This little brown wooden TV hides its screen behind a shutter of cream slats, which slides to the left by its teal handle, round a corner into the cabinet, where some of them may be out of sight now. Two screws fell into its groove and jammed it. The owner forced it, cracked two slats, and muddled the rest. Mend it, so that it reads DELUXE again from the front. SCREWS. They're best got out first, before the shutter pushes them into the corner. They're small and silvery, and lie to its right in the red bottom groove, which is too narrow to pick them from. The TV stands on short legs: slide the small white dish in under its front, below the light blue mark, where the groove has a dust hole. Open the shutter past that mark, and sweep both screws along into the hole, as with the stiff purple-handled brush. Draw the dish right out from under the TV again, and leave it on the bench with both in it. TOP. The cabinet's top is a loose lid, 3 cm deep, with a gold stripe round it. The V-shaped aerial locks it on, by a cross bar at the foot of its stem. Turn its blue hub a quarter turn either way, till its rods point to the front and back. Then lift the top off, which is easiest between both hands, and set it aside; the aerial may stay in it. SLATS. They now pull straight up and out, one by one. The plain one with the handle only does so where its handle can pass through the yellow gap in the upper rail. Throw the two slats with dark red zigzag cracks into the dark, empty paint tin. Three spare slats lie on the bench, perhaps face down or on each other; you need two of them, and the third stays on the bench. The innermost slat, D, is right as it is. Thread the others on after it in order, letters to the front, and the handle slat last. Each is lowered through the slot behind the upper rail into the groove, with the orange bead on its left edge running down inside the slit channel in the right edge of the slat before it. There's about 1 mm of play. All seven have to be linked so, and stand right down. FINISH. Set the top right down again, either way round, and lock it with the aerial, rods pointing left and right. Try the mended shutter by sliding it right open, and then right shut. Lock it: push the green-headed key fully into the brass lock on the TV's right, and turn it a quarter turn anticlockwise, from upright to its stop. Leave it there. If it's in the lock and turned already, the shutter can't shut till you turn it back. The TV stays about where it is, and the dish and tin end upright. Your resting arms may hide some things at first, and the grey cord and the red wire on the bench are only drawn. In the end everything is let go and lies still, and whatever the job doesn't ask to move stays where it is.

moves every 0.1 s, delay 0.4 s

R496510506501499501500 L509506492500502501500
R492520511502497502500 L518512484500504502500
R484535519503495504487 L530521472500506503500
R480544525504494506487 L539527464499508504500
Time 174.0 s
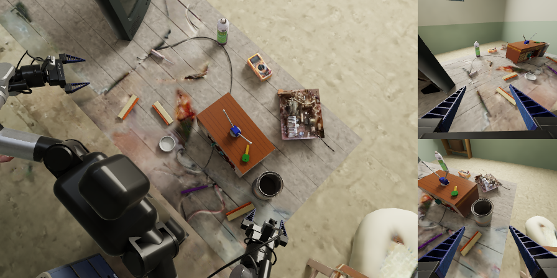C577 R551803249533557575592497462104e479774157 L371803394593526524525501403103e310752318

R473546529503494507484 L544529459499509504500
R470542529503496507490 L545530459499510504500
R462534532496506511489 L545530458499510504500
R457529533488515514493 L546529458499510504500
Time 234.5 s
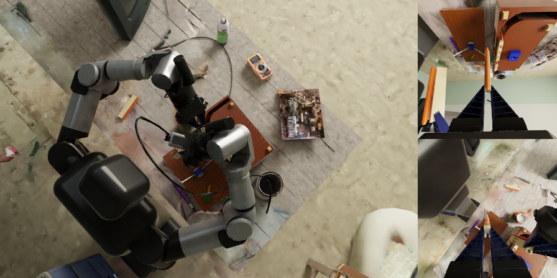C577 R472774304441580506521508597014e517749246 L488786327533584456579501562014e403748361

R548526502501525493490
R543524500500522494490
R532517499500516495490
R521512499500510497490
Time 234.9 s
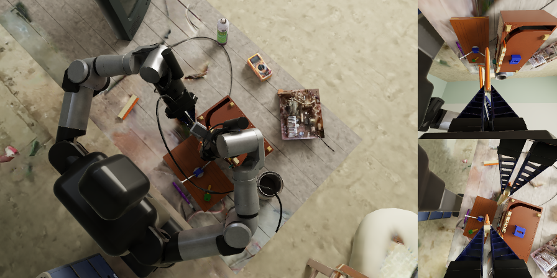C577 R493784311459589521557507582014e518744239 L482785330533583456579502562014e395748363

R509505500500504499490
R503502499
hold
hold
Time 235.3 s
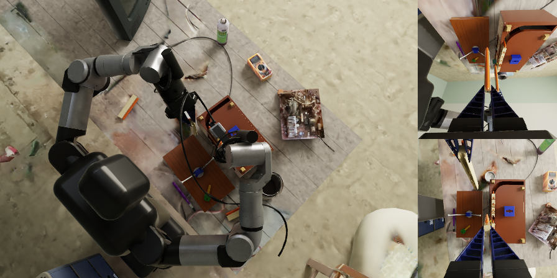C577 R509792311474591532578501563014e520744231 L481785330533583456579502561014e395748363

R501501507496501496490
R502503514492501493490
R500502518491499493490
R503501516491500493490
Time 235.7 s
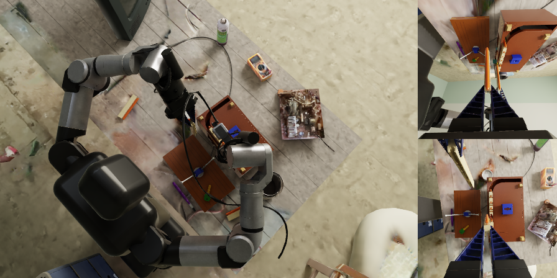C577 R511793311475591532579500561014e520744231 L481785329533583455579502561014e395748363

R502502509495500496490
R501504503e496492503
R502506500e499492497
R502505499
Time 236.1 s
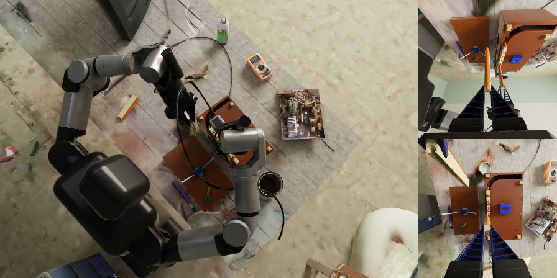C577 R512794316483596522579500561014e517743241 L481785330533583455579502561014e395748363

R500504499
R499501499502500501490
R500501499503500502490
R500500498503500502490
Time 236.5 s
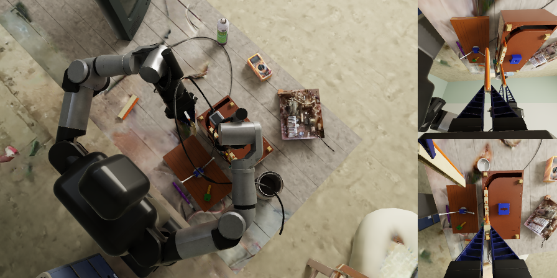C577 R512796318486597519579500561014e515740245 L481785330533583455579502561014e395748363

R501500497503500503490
R502500496503500503490
R503501496504500503490e503498486
R502501496504499503490e503498485
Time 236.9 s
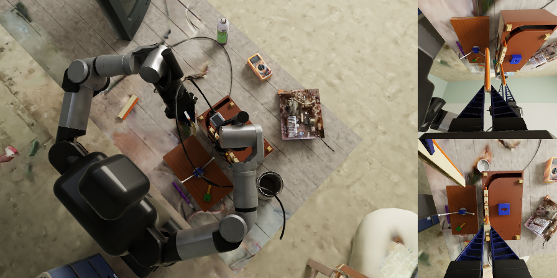C577 R512797318484596522580499561014e516741242 L481785330533583455579502561014e395748363

R503500495504500503490
R502500496504500503490
R503501496504500503490
R502501496504500503490
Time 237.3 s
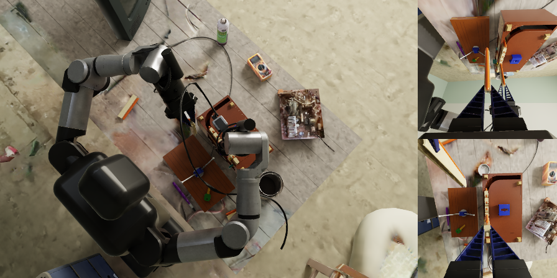C577 R513797316480594527579500561014e518741238 L481785330533583455579502561014e395748363

R501503497
R499505499
R499504500
hold
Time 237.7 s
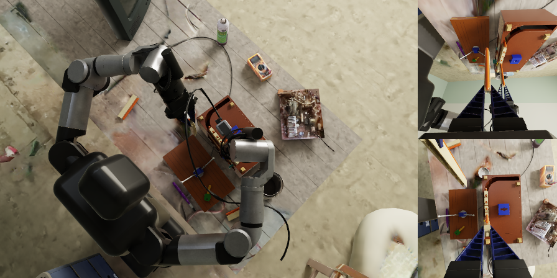C577 R515797315476592532580500561014e519742232 L481785330533583455579502561014e395748363

hold
hold
R500507500
R500513500
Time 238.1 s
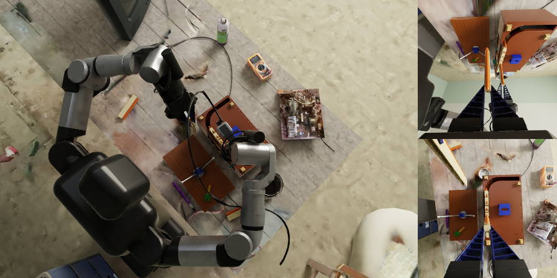C577 R515798314475591533580500561014e520743230 L481785330533583455579502561014e395748363

R500518499
R500518500
R500527499
R500534499
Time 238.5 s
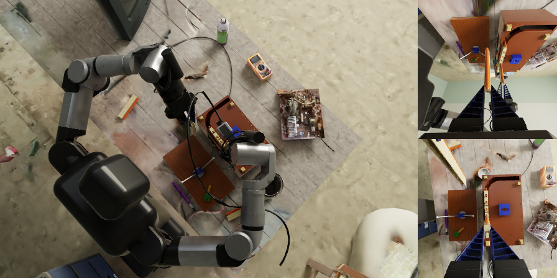C577 R515800314475591534580499560014e520744230 L481785330533583455579502561014e395748363

R501538498
R500538499
R500532499e503519500
R500524499e502517500
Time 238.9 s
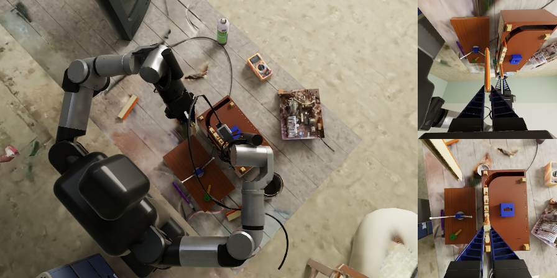C577 R515810315475591534580499560014e521747229 L481785330533583455579502561014e395748363

R499517500
R500515500
R500509500
R500504499
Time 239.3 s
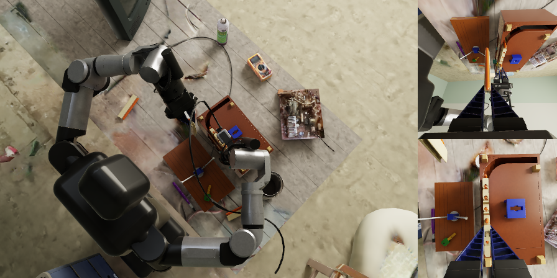C577 R515824314475591533580499561014e522754229 L481785330533583455579502561014e395748363

R500504499
R500504499
R501504499
R501504498
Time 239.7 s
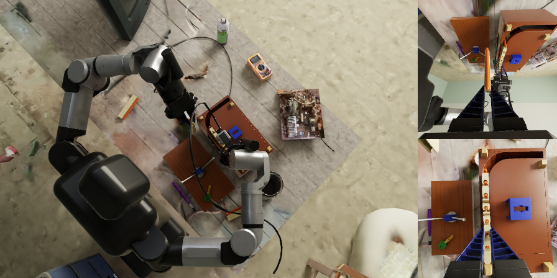C577 R515827314475591534580499561014e523756228 L481785330533583455579502561014e395748363

R501504498
R501504499
R501504499
R501504498
R501504498
R501504498
R501504498
R501504498499500500514
R501504498499500500514
R500504499499500500511
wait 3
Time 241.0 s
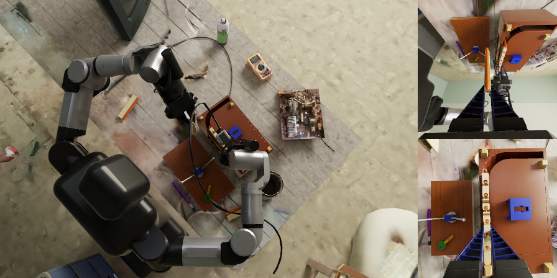C577 R515828314475591533580500561020e523756229 L481785330533583455579502561014e395748363

hold
R500486500
R500473500
R499473505
R496482508
R490492514
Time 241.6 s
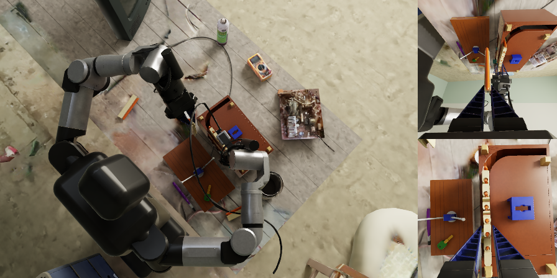C577 R515828314475591533579500561026e523756229 L481785330533583455579502561014e395748363

R487497519
R492499512
R499499504
hold
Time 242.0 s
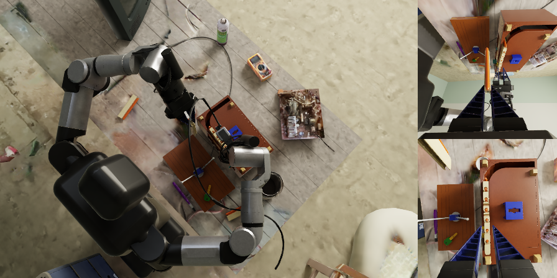C577 R514819316475591533580500561026e522753231 L481785330533583455579502561014e395748363

hold
hold
hold
R499511500
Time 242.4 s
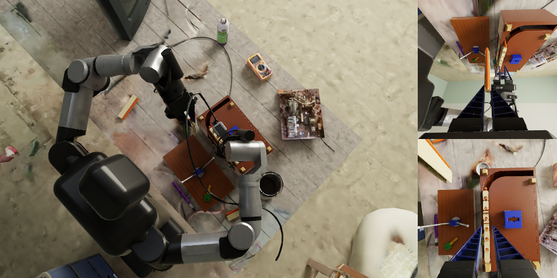C577 R511819320475591533580500561026e521753234 L481785330533583455579502561014e395748363

R499522500
R497527498
R497524498499500500500
R497514499499500500474
R498505499499499500474
R500500500500500500487
